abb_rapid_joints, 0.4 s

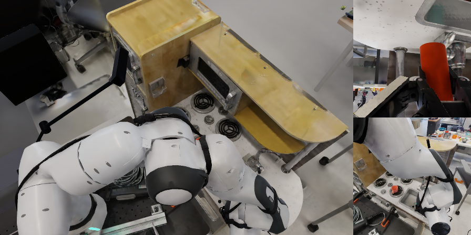R joints -18 56 -17 -104 115 125 -149, 617 -262 109, 75 31 -59, -39 92 0, 32. Camera 181 -303 1152, 27 42 -86, 84 -54 0
MoveAbsJ [-17.9,55.5,-17.3,-104.2,114.5,125.0,-148.9], vmax, fine, tool0;
g_MoveTo 32.1;

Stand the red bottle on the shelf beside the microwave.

MoveAbsJ [-11.0,33.5,-15.9,-121.6,115.8,134.2,-146.0], vmax, fine, tool0;
g_MoveTo 0.4;
